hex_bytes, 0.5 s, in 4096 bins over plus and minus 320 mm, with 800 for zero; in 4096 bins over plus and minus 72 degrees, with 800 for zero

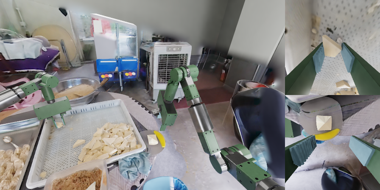R 100 464 518, -9 98 19, -11 -20 97, 70. L -463 542 584, 0 100 0, 78 0 62, 33. Base. Camera 582, 1 51 86, 100 -2 0

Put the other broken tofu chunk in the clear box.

8008008008008008002FF6277D462E7C97B39AEA4C8018007FE
